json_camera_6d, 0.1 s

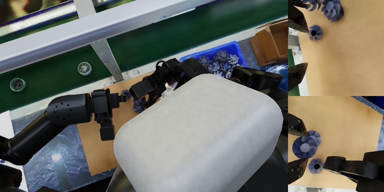R -19 15 774, -40 39 83, -57 -82 11, 50. L -134 10 781, -1 -6 100, -100 8 -1, 70. Camera 847, 0 -15 -99
{"right": {"position": [-0.019, 0.015, 0.774], "rotation": [-0.721, 0.427, -0.546, -0.567, -0.816, 0.110], "gripper": 0.050}, "left": {"position": [-0.134, 0.010, 0.781], "rotation": [0.082, 0.995, 0.059, -0.997, 0.083, -0.007], "gripper": 0.070}}

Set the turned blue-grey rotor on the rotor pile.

{"right": {"position": [-0.021, 0.044, 0.780], "rotation": [-0.717, 0.425, -0.553, -0.573, -0.811, 0.120], "gripper": 0.046}, "left": {"position": [-0.135, 0.010, 0.781], "rotation": [0.082, 0.995, 0.058, -0.997, 0.082, -0.008], "gripper": 0.070}}
